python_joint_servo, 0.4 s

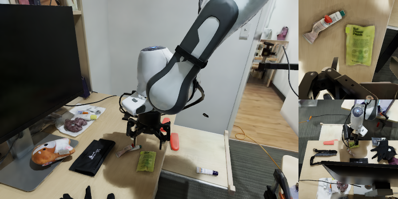R joints -21 29 15 -128 -15 156 -110, 536 -40 82, 0 -1 -100, -89 -46 0, 85. Camera 266 379 526, 49 -74 -46, -82 -57 5
arm.servo_j([-0.358, 0.498, 0.259, -2.230, -0.265, 2.718, -1.924])
arm.gripper.move(0.085)

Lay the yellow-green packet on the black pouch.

arm.servo_j([-0.309, 0.644, 0.194, -2.174, -0.317, 2.811, -1.881])
arm.gripper.move(0.081)
